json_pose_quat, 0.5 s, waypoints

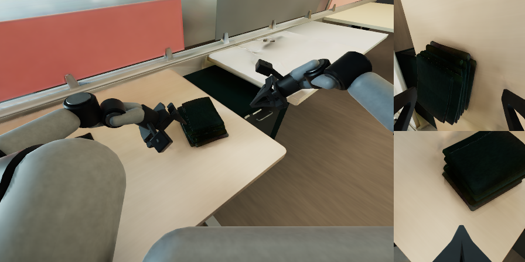R 538 -114 201, 16 69 -71, 98 -22 1, 0. L 462 146 153, 27 -57 -78, -34 70 -63, 89. Base. Camera 65 62 546, 71 2 -70, 1 -100 -2
{"right": {"position": [0.538, -0.114, 0.201], "rotation": [0.237, -0.720, -0.579, -0.300], "gripper": 0.000}, "left": {"position": [0.462, 0.146, 0.153], "rotation": [0.075, -0.210, 0.919, -0.325], "gripper": 0.089}, "base": [0.000, 0.000, 0.000]}

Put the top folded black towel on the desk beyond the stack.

{"base": [0.018, 0.018, -0.025]}
